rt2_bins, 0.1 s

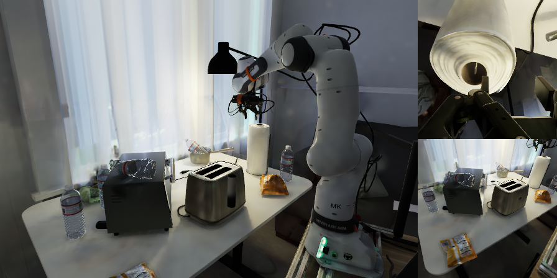R 500 -471 327, 4 -40 -91, 99 10 0, 56. Camera -53 797 567, 53 -80 -26, -83 -55 0

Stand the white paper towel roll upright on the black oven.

0 128 128 128 128 128 128 92
